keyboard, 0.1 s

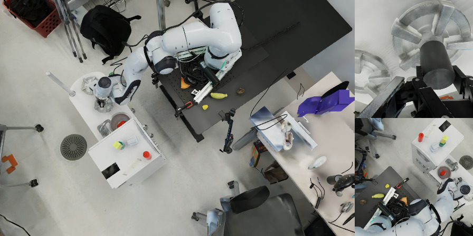R -534 1686 483, -35 94 -5, 14 0 -99, 44. Camera 2027, -1 98 21, 100 1 0

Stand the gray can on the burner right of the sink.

> d1 f2 x40
